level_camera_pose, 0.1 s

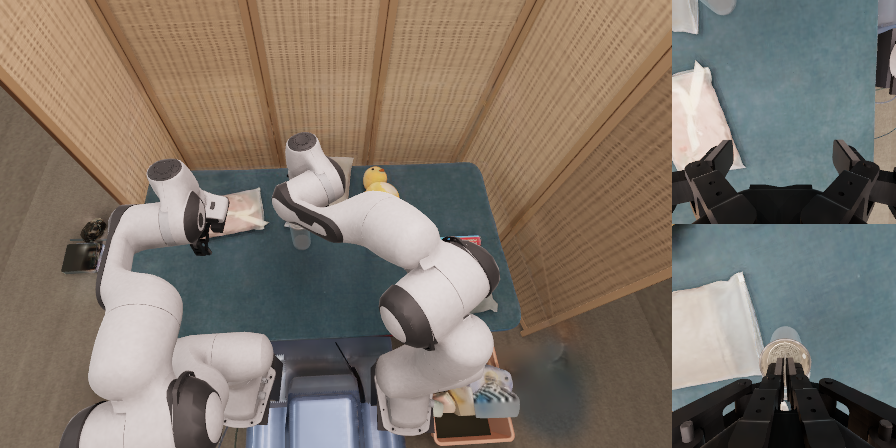R -71 984 565, 0 100 0, -29 0 -96, 3. L -342 937 447, 0 100 0, -5 0 -100, 85. Camera 1243, 1 88 47, 100 -2 0
R482746391500600500471500404003 L414734362500600500495500400085

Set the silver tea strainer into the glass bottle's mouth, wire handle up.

R479746393500600500471500404000
